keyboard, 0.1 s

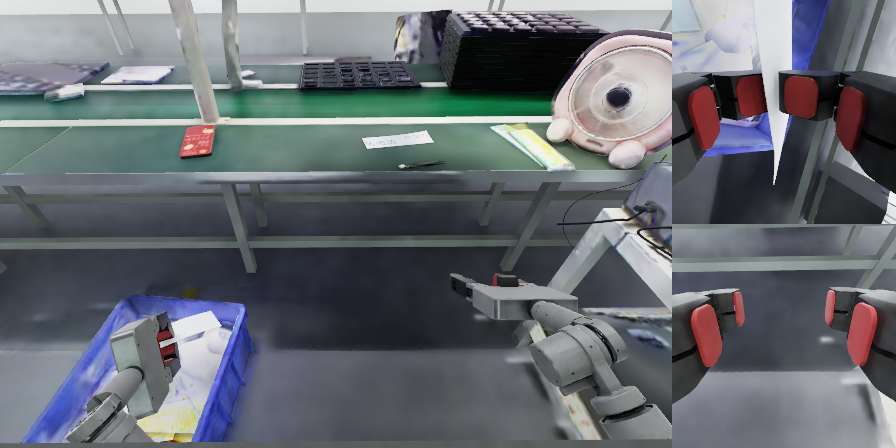R 407 757 577, 1 66 75, 100 0 -1, 106. L -473 834 450, -26 69 68, -20 -72 66, 1. Base. Camera 1184, 0 68 74, 100 1 0

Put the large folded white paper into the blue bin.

L> a21 f32 s21 k3 l1 x1 B 0 0 -0.1
